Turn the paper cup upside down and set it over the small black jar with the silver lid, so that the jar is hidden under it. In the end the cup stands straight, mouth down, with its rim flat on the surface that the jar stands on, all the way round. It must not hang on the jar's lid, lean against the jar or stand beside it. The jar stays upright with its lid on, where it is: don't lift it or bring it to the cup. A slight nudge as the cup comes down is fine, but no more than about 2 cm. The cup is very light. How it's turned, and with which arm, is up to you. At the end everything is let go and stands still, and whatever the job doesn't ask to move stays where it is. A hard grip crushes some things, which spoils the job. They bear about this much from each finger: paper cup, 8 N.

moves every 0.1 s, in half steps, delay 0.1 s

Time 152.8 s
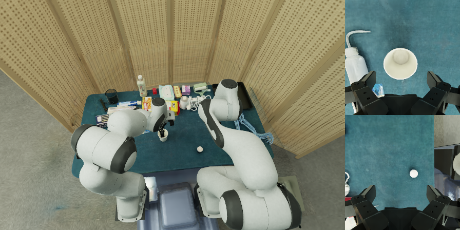C558 R558730379499600500500500400085e560646261 L479775388501600499513499401085e442639306

hold
hold
hold
L500516502
L502532502
L502556504
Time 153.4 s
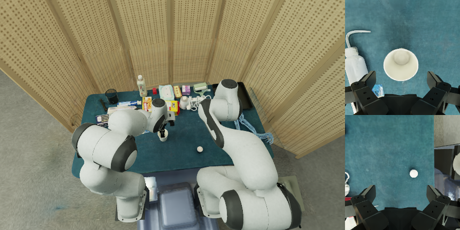C558 R558730379499600500500500400085e560646261 L479778388501600500513500401085e442639308

L502564504
L500558504
L500548502
L500528504
L502518502
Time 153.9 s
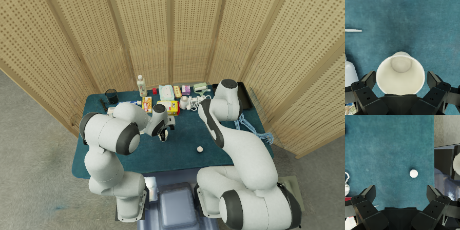C558 R558730379499600500500500400085e560646261 L480790388501600500513500401085e443643321

L502506502500500500479
L502502500500500500479
L500502502500500500483
L500502502500500500492
hold
